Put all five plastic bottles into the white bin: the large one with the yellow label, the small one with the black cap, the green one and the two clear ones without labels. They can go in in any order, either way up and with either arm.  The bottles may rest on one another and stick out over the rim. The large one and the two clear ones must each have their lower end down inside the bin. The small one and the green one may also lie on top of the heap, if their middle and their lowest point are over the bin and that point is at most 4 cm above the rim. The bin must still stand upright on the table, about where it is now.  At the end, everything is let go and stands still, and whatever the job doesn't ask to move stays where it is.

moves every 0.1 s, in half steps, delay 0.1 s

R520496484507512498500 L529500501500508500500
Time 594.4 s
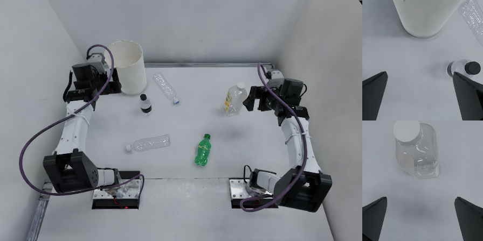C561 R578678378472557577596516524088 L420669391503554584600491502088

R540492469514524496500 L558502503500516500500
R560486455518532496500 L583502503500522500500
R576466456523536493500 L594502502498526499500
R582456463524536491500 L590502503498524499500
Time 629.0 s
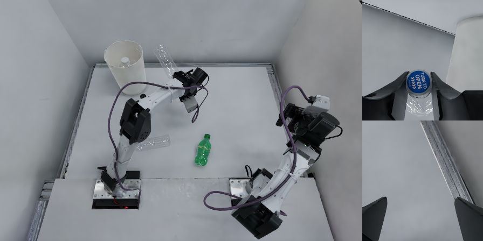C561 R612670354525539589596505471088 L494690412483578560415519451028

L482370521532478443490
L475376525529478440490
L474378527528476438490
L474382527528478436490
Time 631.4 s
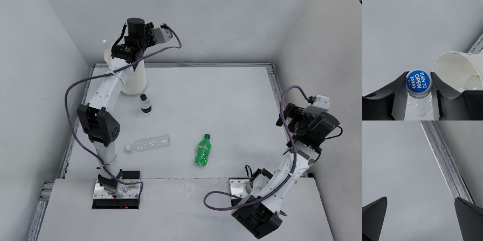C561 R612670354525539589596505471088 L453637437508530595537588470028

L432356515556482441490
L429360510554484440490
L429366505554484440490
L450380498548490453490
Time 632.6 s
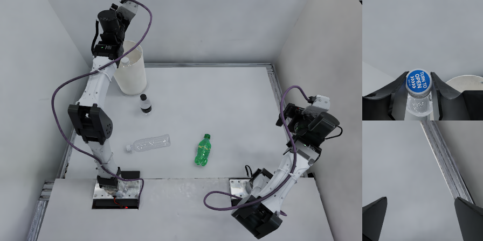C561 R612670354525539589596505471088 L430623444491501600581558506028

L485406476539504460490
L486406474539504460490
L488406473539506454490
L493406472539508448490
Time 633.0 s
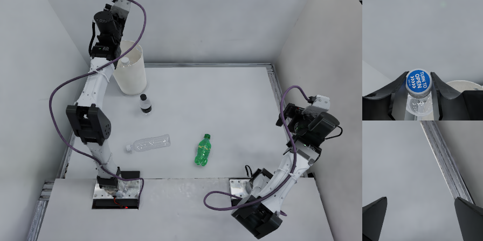C561 R612670354525539589596505471088 L427623444490497599589545511028

L498410474538510443490
L500412475538510439490
L503412480534508438490
L502416482532508437490
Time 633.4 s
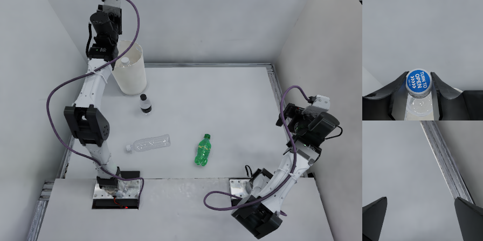C561 R612670354525539589596505471088 L426622443488494599597522513028

L502414482529506453490
L500414481528504467490
L498414480525504481490
L496414480525502487490
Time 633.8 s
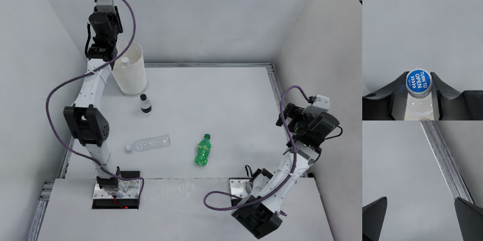C561 R612670354525539589596505471088 L426622443488494599599503513028

L496414480524502491490
L496414480525502494490
L496416480523502495490
L498430482520502496490
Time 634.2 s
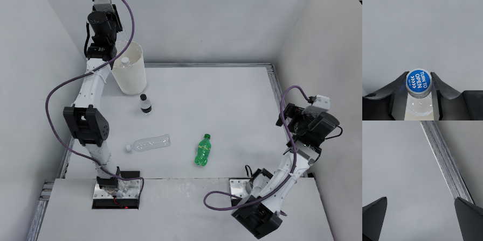C561 R612670354525539589596505471088 L426619443487492599599499513028

L501448485515502499490
L503472491508502501490
L504496499
L503512505
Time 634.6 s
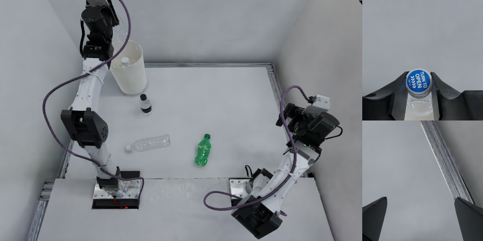C561 R612670354525539589596505471088 L426609440488482598599496512028

L501518509
L501518509
L501518509
L502518507
L500518506
L500516506
L502516507
L502516507
L501542515491500501490
L500568525485500499490
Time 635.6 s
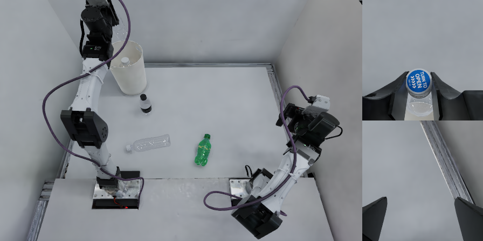C561 R612670354525539589596505471088 L426609440488482598599496511028

L500592532481500500490
L500614538477500500490
L499628540473500499490
L498626537475500500490
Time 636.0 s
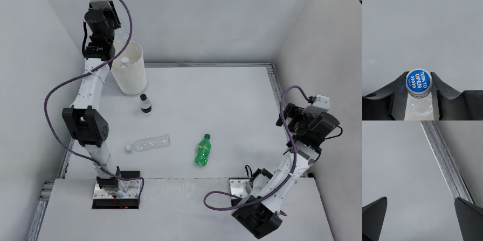C561 R612670354525539589596505471088 L426617443488488599599497512028

L497622535475500500490
L496620530475500500490
L496616530477500499490
L496622530475500498490
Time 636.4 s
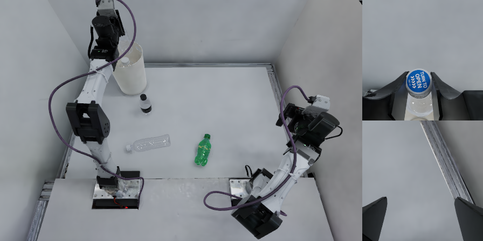C561 R612670354525539589596505471088 L426631448488498599599498512028

L494624530475500498490
L494624530475498498490
L495626528475498498490
L494626525475498498490
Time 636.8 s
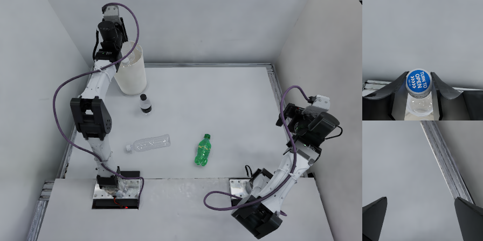C561 R612670354525539589596505471088 L426644452489507599599500512028

L494626525475498498490
L492626523475498498490
L493598515480498497490
L492588512482498498490
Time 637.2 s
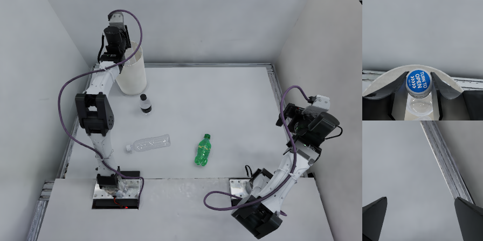C561 R612670354525539589596505471088 L426659456488516598599501512028

L492574510486498497490
L494568513488498498490
L494556511491498497490
L495550509491498497490
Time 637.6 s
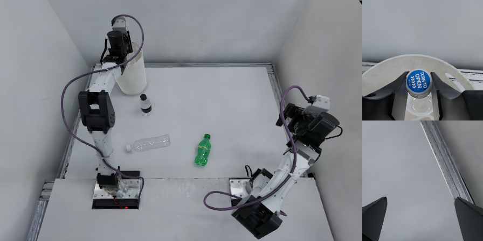C561 R612670354525539589596505471088 L426668458488523597599502512028

L493538508492498497490
L494528506495498496490
L493526508
L494526506495498496490
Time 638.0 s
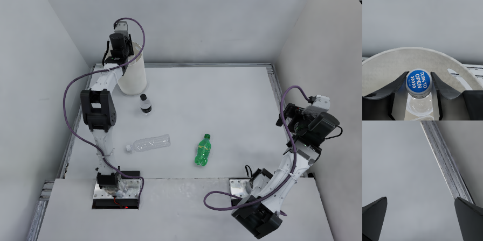C561 R612670354525539589596505471088 L426674459488526596599502512028

L494526506
L494526506
L494524506497498497490
L494518506
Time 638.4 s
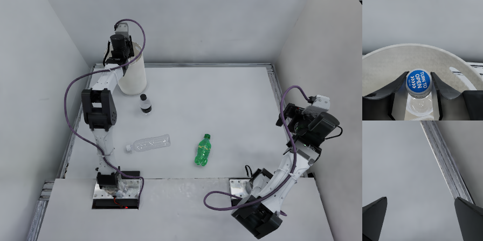C561 R612670354525539589596505471088 L426677459488528595599503512028

L494514504
L494508504
L495504503
L495504503
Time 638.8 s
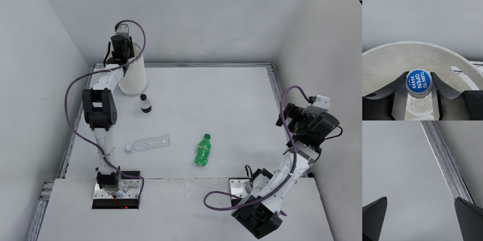C561 R612670354525539589596505471088 L426678460488529595599503512028

L495504503
L495504503
L496504501
L497504501
hold
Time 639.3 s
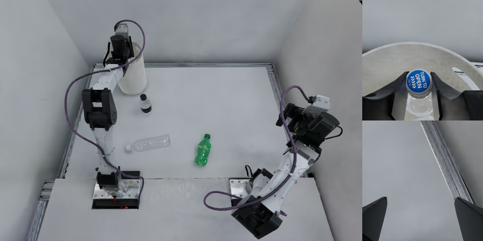C561 R612670354525539589596505471088 L425678460488529595599502512028

hold
hold
hold
hold
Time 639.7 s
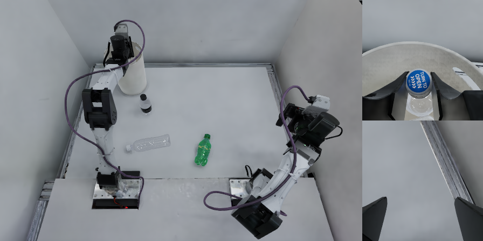C561 R612670354525539589596505471088 L425679460488529595599501512028

L500500500500500500524
L500500500500500500524
L500500500500500500523
hold
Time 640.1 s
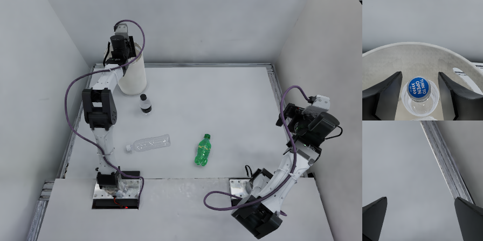C561 R612670354525539589596505471088 L425678460488529595599501513050

hold
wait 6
L502478482
L506456464
L507436448
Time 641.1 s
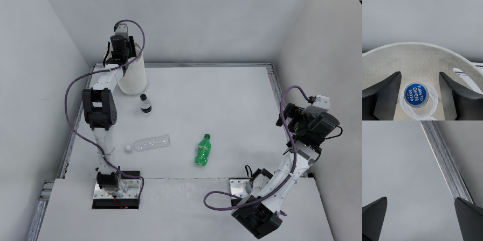C561 R612670354525539589596505471088 L425678460488529595599501513051

L509414431499500497500
L509396423503500492500
L511386419506498487500
L511400413506498481500
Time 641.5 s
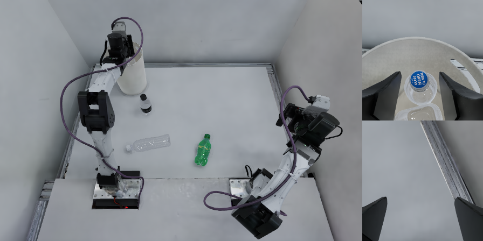C561 R612670354525539589596505471088 L425671454488530595599500513051

L512418409501496477500
L509440404498496474500
L506452401494496473500
L502466395493494472500
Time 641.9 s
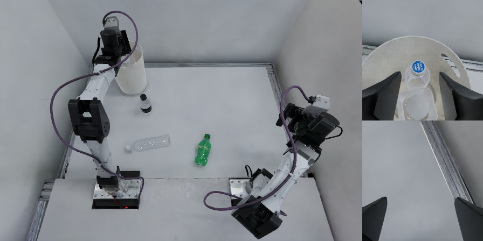C561 R612670354525539589596505471088 L426659443488528595598490515051

L499470392491494471500
L496482389489492471500
L496492389487490470500
L497506389486490468500
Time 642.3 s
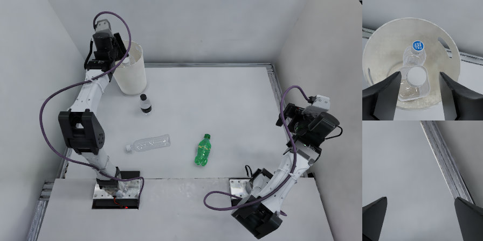C561 R612670354525539589596505471088 L426655429489533594596478519051

L499518392484490467500
L498530394480488466500
L497536396478488465500
L499542396476486464500
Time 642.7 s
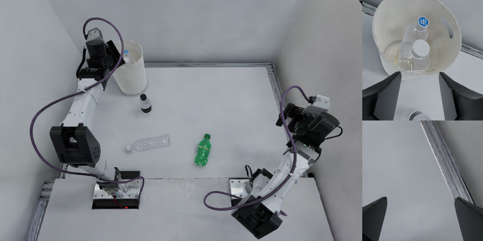C561 R612670354525539589596505471088 L424656415489541591590465526051

L501548397474486464500
L503554398472484463500
L505556398472484463500
L505562398470482463500
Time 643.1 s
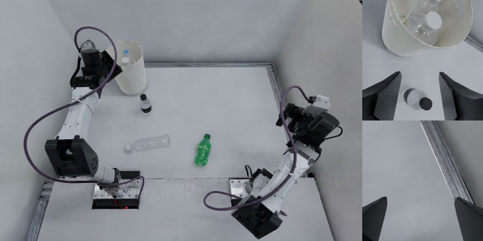C561 R612670354525539589596505471088 L424661403490551585581454537051

L507564399470482463500
L506564401470480463500
L508566401469478462500
L510566402468478464500
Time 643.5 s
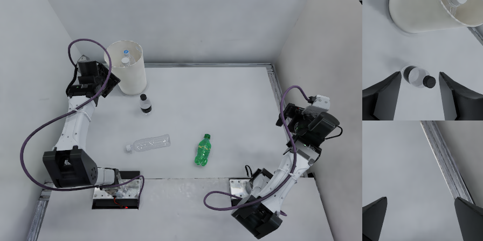C561 R612670354525539589596505471088 L423669391492563577568447550051

L511568400466476463500
L513570399466474463500
L513570399464474462500
L515570400462472464500
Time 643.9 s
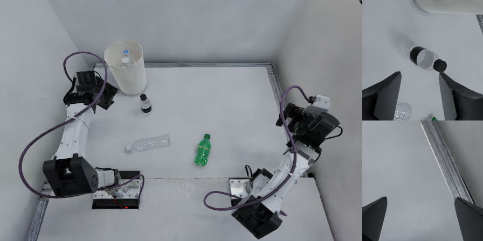C561 R612670354525539589596505471088 L424677379495574568552444565051

L514572401462472464500
L516574402459470465500
L517574400459470465500
L520570403458470467500
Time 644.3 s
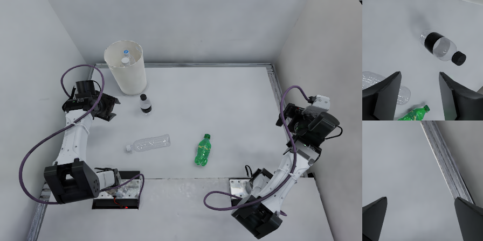C561 R612670354525539589596505471088 L424686368499584555533448579051

L520570405458470467500
L521570406456470468500
L521570406456470468500
L523568408453470469500
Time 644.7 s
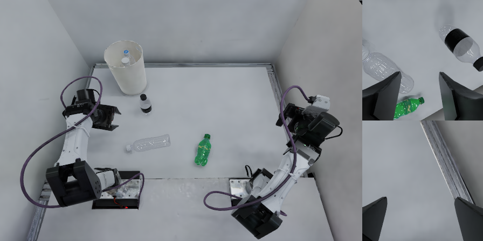C561 R612670354525539589596505471088 L425695358504591541513459590051

L525568409453468469500
L525566413455470472500
L525564420457474473500
L525556426460478476500
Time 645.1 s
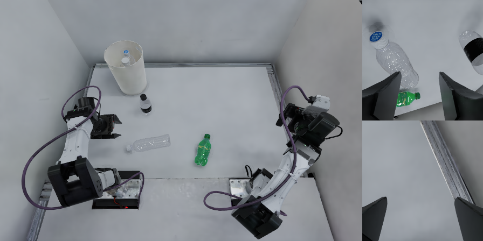C561 R612670354525539589596505471088 L427703350510596526495474596051

L522540442470484483500
L521534446474488485500
L520530448475490485500
L520532448474490485500
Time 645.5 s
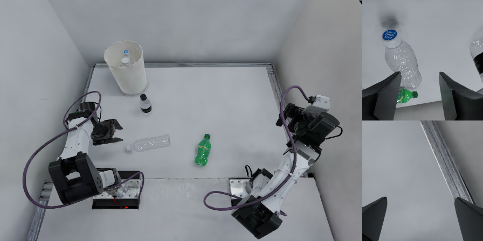C561 R612670354525539589596505471088 L428707346515597519485483597051

L520532448473490487500
L520530448475492487500
L520528448475492487500
L520528448475492487500
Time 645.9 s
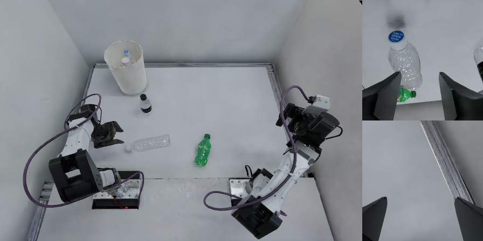C561 R612670354525539589596505471088 L428710344517597515481488597051

L519524451477494488500
L518520453480496489500
L517514457482496492500
L518512460484498492500
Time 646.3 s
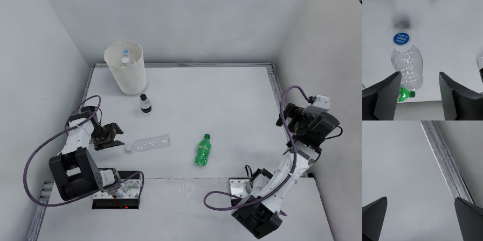C561 R612670354525539589596505471088 L429712342519597512478492597051

L518512460484500492500
L518512460484500492500
L517510463485500493500
L511504474491500495500
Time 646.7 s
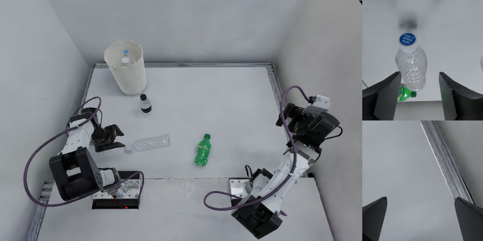C561 R612670354525539589596505471088 L430713340521597509477496597051

L507500485
L502498494
hold
hold
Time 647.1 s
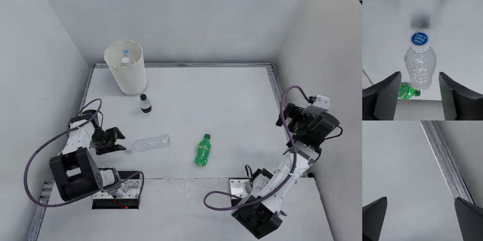C561 R612670354525539589596505471088 L431714337523597505477501597051

hold
hold
hold
L507524504500502500513
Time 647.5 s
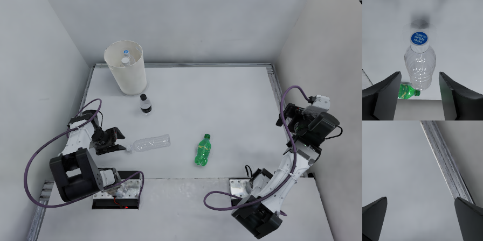C561 R612670354525539589596505471088 L431714337523597505477500597051

L515550505501502498513
L515548507501502498510
L514552513
L511546523506502500500
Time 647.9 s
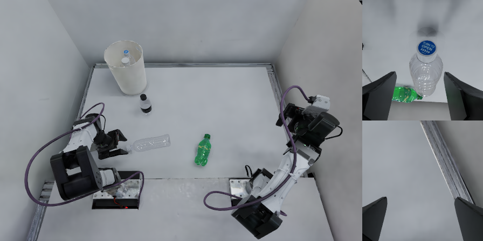C561 R612670354525539589596505471088 L433719335524597503477503597064

L514548522508502501500
L510536520506502500500
L507530522508500501500
L505526523508500501500
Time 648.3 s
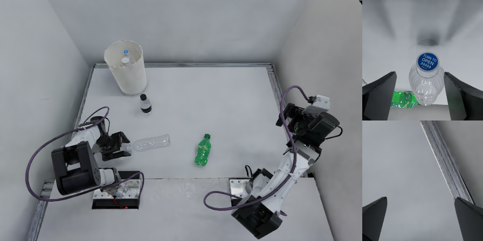C561 R612670354525539589596505471088 L434725335525597503478502597064

L507528517
L508528513
L506524515
L506524515
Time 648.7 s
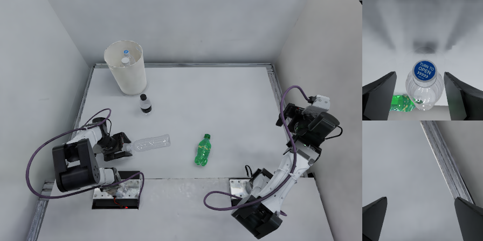C561 R612670354525539589596505471088 L435728336525597505478501597064

L506522513
L506520513
L505514510
L504510512
